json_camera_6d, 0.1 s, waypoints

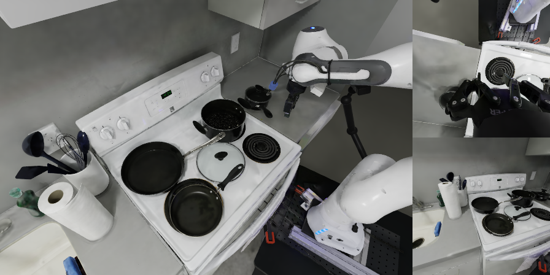R 370 -116 922, 8 68 72, -56 63 -54, 66. Camera 832, 0 -64 -77
{"arm": {"position": [0.370, -0.116, 0.922], "rotation": [0.826, 0.361, -0.432, -0.557, 0.633, -0.537], "gripper": 0.066}}

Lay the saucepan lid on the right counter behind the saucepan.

{"arm": {"position": [0.355, -0.191, 0.991], "rotation": [0.736, 0.571, -0.363, -0.663, 0.502, -0.555], "gripper": 0.066}}
